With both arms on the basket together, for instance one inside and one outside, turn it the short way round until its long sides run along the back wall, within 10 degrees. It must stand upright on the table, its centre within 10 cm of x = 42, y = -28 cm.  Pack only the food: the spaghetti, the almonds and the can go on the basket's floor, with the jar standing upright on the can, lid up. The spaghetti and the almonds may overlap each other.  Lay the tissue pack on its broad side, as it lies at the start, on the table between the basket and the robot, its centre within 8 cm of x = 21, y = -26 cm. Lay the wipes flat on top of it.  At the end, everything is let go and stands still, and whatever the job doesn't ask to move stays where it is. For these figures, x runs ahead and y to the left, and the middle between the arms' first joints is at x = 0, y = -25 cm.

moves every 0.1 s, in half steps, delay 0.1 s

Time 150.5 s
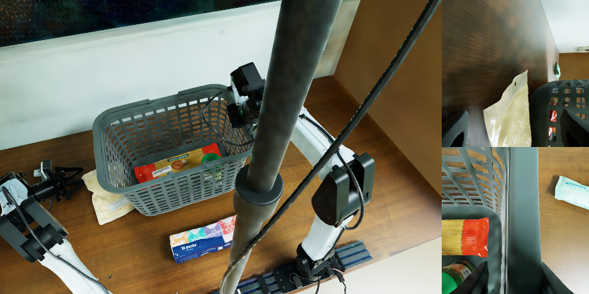C553 R510659397482582554595499533033 L374712378564534569534407515070

R500498500500500500488 L504522495497496489500
R496500499500498500488 L502520494495498490500
R496500499500498500488 L502520492494498492500
R496500499500498500494 L500520494495498496500
R496500499500498500494 L500520494495498496500
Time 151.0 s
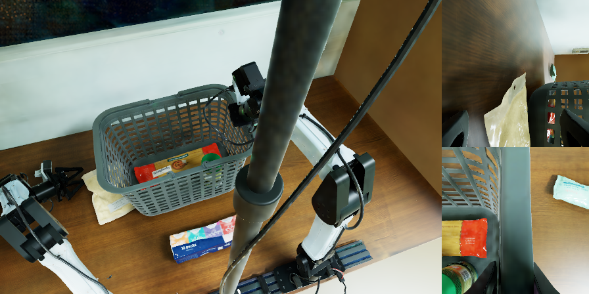C553 R511659397482582554595500531024 L375712378564531570531406513070

R496500499500498500494 L500522492493498496500
R496500499500498500504 L500520492493498496500
L500520492492498498500
L500520494494500500500
L500520494493500502500
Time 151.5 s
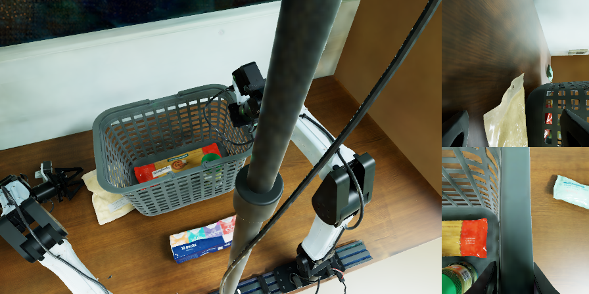C553 R511659397482582554595500531024 L375712378565528571528405513070

L499518496495500503500
L499518496493500502500
L500518494493500502500
L500518494493500502500
L499516496495500503500
L499516496493500502500
L500516494493500502500
L499516496495500503500
L499516496495500503500
L500516494493500502500
L504508493493500502500
L508498494493500502500
L515498498493502502500
L521498506493502504500
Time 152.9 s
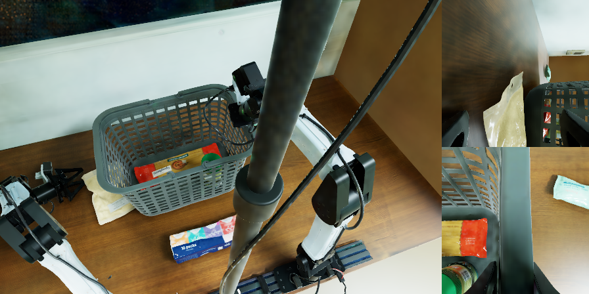C553 R511659397482582554595500531024 L375712377565528571526404513069

L526498512495504505500
L527498514495504505500
L536498519495508505500
L543500523495510505500
L547498526496514505505
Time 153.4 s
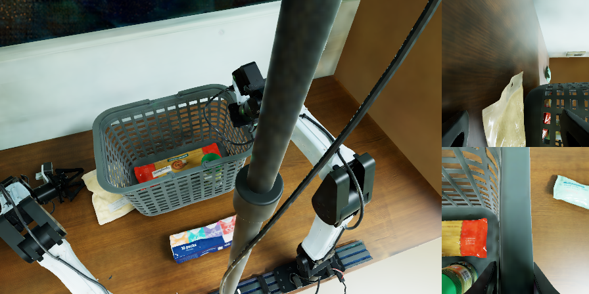C553 R511659397482582554595500531024 L376712378565528571526405514069

L549498526496516505505
L544500527498516508500
L540502526505516505500
L540502526505518504500
L544502527507518504500
